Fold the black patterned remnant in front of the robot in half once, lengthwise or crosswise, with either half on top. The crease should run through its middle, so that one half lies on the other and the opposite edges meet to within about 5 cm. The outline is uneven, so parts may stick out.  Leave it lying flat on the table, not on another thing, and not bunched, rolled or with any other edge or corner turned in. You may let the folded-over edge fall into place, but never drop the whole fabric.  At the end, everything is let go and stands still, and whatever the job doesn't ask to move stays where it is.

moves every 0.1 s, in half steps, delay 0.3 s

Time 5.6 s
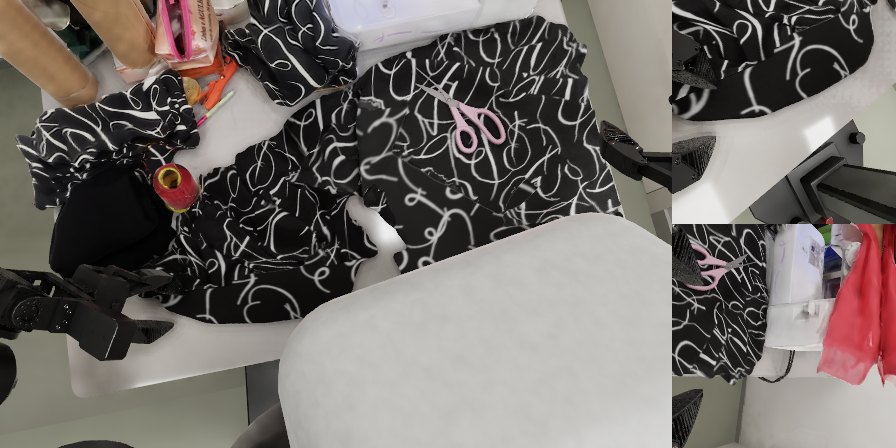C581 R592663319472559576593499535092e591654200 L439707252548588495465514407045e403622176

L500500500
hold
hold
L500500500500500500460
L500500500500500500460
L499502496498500500465
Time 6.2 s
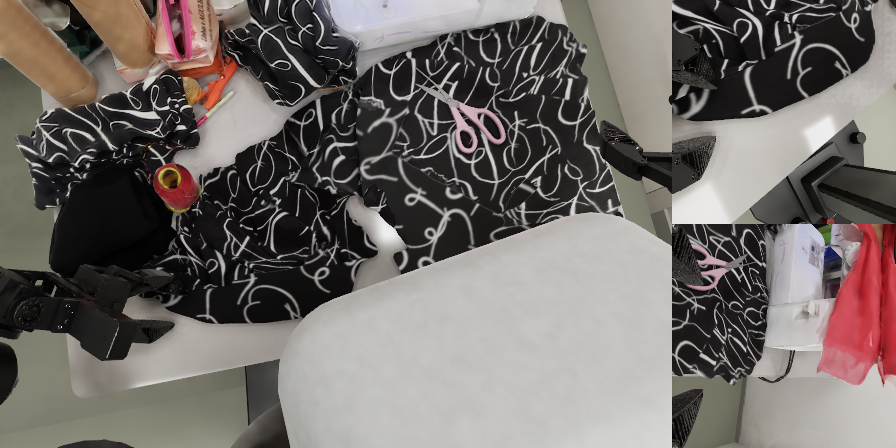C581 R592663319472559576593499535092e591654200 L439707252548588495465514408045e403623176

L498506498500500500482
L500504500500500500492
L500502500500500500492
L500502500500500500492
hold
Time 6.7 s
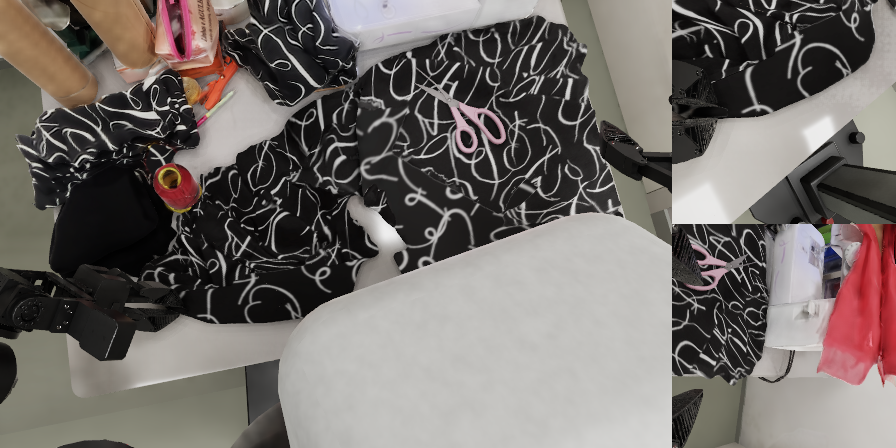C581 R592663319472559576593499535092e591654200 L439707252548587495464515408009e404623176

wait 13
L509496493500496500492
L516492484500492500492
L521490481500492500492
L523484479498490500492
L525474479498488500492
L523466481500488500492
L520464485500488500492
